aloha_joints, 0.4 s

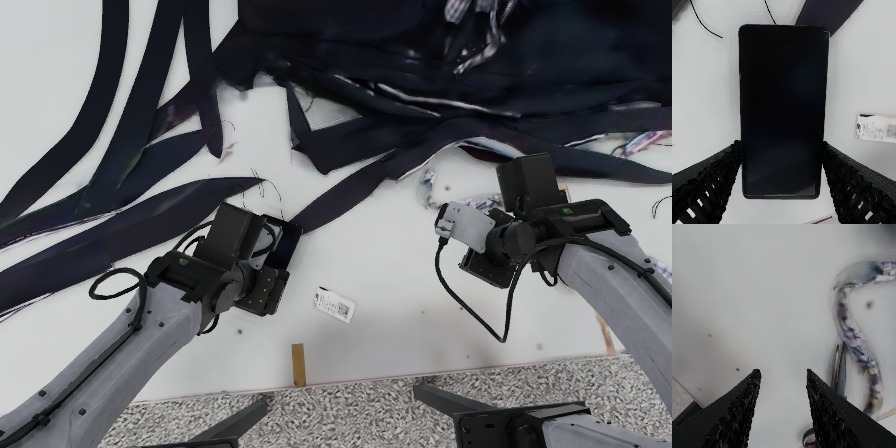R joints 5 89 55 -49 -8 -54, 281 -228 69, 12 15 -98, 86 -52 3, 47. L joints -27 93 53 -37 1 -2, 280 128 44, 19 -12 -97, -44 -90 3, 82. Camera 146 9 750, 29 -3 -96, -9 -100 1
[-0.470, 1.631, 0.932, -0.643, 0.012, -0.034, 0.87, 0.084, 1.545, 0.965, -0.852, -0.142, -0.948, 0.50]

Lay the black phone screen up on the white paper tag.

[-0.587, 1.501, 0.851, -0.607, -0.129, -0.383, 0.44, -0.134, 1.583, 1.006, -0.940, -0.189, -1.244, 0.51]
